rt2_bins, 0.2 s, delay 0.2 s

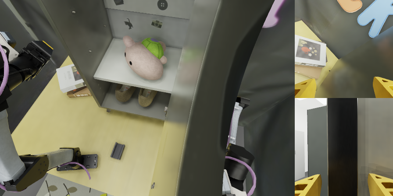R -158 -93 485, -3 91 42, 100 3 1, 49. L 259 283 506, 91 -9 -40, 19 -76 61, 63. Camera -153 -39 889, 50 -3 -86, -7 -100 0

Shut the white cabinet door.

0 128 128 128 128 128 128 119 132 129 128 128 129 128 82
